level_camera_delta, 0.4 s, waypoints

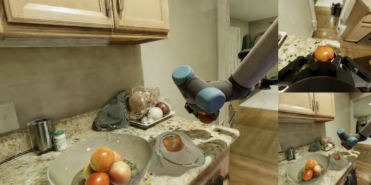R 279 274 751, 46 75 48, 74 -3 -67, 65. Camera 359, -2 18 98, 100 9 0

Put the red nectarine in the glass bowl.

R474417474501499500499
